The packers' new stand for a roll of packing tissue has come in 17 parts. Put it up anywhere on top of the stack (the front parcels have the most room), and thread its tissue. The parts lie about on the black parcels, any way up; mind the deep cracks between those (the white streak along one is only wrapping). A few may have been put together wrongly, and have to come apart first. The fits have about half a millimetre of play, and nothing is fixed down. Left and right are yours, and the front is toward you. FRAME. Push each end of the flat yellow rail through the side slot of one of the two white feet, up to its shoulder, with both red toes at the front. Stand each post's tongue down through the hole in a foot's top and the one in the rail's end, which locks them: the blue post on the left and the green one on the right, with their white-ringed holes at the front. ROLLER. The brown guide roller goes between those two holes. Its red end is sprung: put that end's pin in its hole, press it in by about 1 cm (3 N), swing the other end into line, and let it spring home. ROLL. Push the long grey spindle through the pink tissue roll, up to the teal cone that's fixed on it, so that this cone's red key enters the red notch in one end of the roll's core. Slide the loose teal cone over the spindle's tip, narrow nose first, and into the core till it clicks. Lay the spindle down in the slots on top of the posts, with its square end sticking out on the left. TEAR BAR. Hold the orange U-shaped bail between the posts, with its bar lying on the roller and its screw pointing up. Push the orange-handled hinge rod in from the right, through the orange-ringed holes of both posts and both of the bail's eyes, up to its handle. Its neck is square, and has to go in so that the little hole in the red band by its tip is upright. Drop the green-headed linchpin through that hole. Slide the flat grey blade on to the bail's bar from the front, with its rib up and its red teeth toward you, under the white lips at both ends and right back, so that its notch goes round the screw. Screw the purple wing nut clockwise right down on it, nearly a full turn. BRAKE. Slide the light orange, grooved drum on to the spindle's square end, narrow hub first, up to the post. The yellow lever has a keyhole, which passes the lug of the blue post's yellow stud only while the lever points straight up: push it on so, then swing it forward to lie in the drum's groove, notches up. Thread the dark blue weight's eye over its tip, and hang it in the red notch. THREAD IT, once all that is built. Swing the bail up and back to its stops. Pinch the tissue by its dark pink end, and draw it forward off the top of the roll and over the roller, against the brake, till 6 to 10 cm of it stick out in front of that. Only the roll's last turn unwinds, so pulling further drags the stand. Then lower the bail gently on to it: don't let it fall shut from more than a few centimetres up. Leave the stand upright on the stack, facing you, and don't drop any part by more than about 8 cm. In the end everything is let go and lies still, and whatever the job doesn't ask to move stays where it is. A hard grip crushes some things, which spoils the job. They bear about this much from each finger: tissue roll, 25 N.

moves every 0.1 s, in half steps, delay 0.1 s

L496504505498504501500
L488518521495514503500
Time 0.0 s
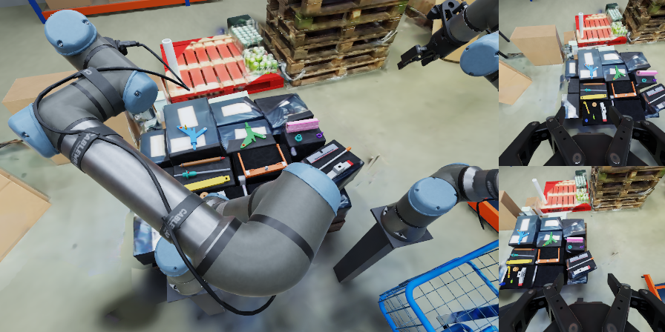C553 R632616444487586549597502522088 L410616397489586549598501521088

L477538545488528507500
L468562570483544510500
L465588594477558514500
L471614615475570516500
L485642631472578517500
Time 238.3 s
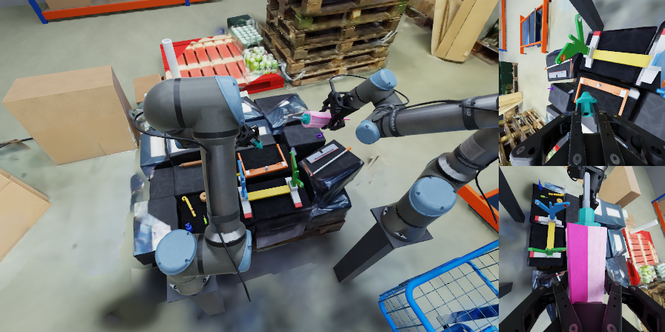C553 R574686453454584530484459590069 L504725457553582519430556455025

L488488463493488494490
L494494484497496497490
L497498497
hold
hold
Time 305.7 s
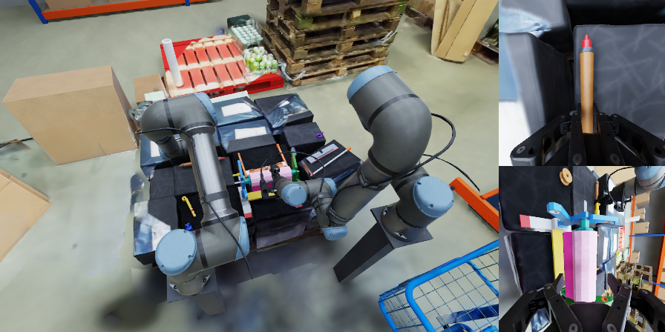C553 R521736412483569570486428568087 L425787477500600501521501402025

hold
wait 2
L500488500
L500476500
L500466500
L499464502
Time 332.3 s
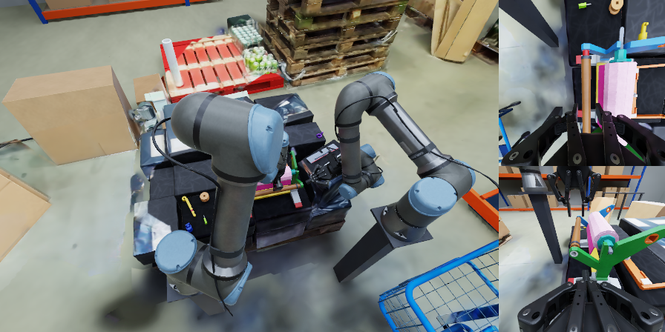C553 R566754417415550482479500598000 L523736401501600501479499598040

L500492500
L499494502
L499496502
hold
hold
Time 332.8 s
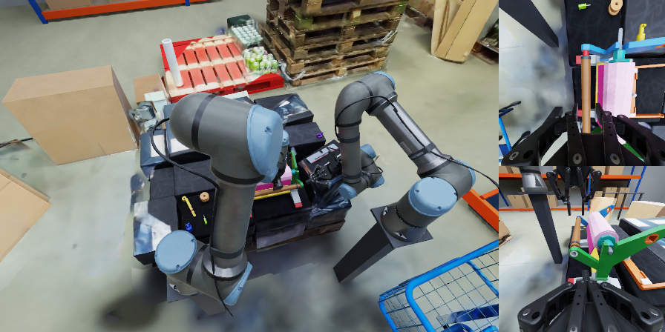C553 R566754417415550482479500598000 L523735402501600501479499598040

hold
L499492518499500502500
L499476562498498508500
L497454613496496513500
L493436640495494517500
L488432630493494517500
L489448590494496513500
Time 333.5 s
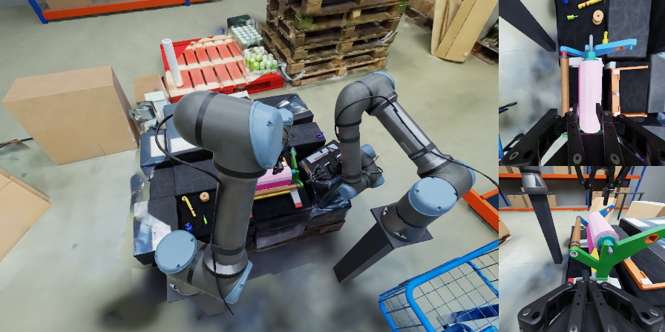C553 R566754417415550482479500598000 L522726421493600499477500597040

L492476541498498508500
L497496510
hold
hold
hold
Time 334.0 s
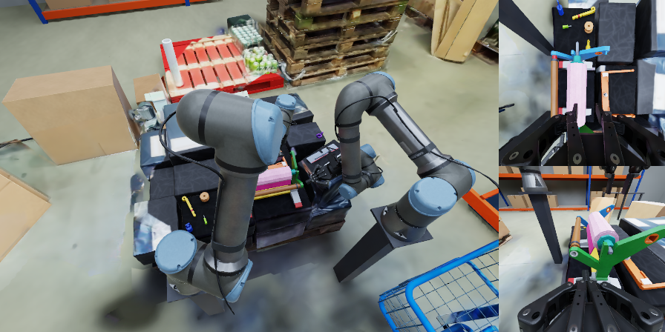C553 R566754417415550482479500598000 L521721430488599497475500597040

L500512508
L500540537499500504500
L498582574498498508500
L491624604497496512500
L485656612494496513500
L479672604494496513500
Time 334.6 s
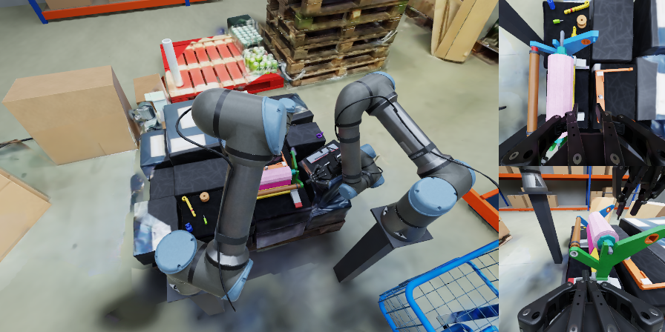C553 R566754417415550482479500598000 L520737443483598495474500597040

L475670587494496513500
L476648564497496510500
L483600539498498508500
L491546518
L496510505
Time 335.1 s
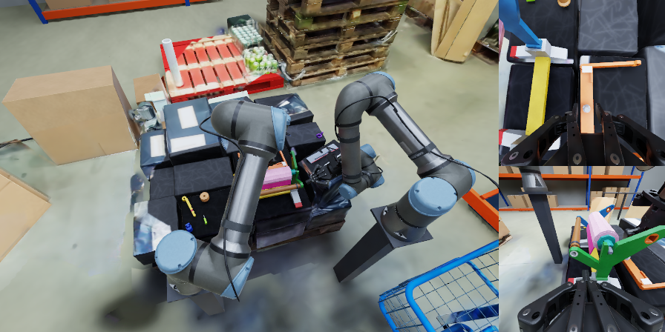C553 R566754417415550482479500598000 L516769459475597492472501596040

hold
hold
hold
L496510499500500500512
L494522498500500500512
L492530498500500500511
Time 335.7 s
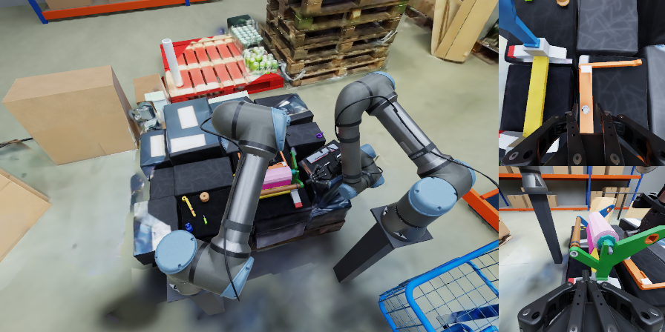C553 R566754417415550482479500598000 L516771459475596491472501596046

L492528498
L492524498
L492522498
L492520500
L494520500
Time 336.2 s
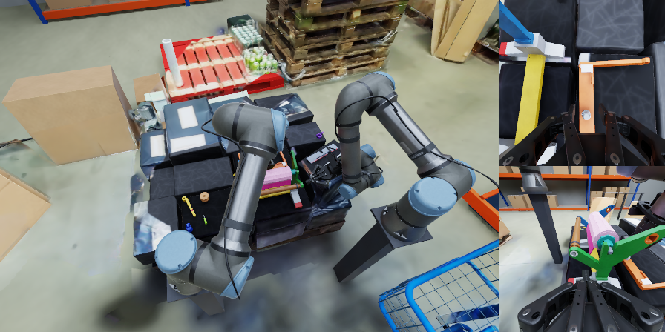C553 R566754417415550482479500598000 L514776458475596492472501596052

L494518498
L496516501
L496512501
L496512501
L496510501
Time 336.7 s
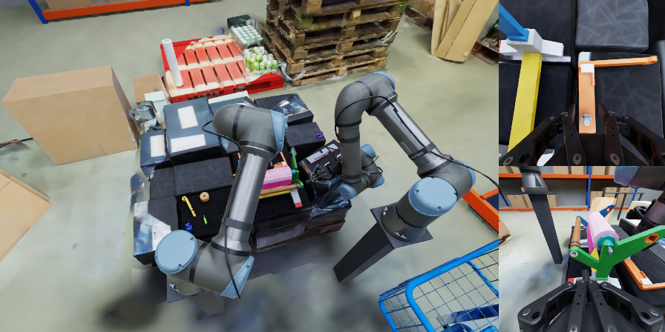C553 R566754417415550482479500598000 L513780458475596491472501596052

L496510501
L498508499
L498508499
L498508499
L496508499
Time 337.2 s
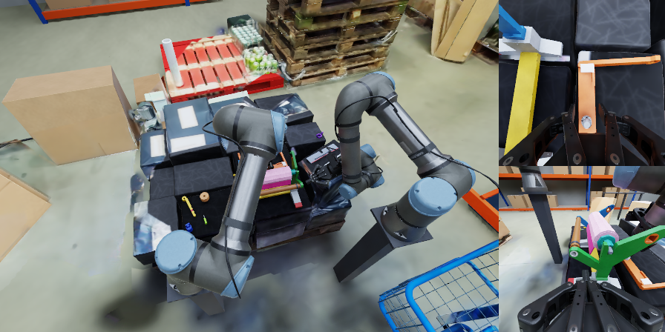C553 R566754417415550482479500598000 L513781458475596491472501596052

L496508501
L496508501
L498508499
L498506501
L498506501
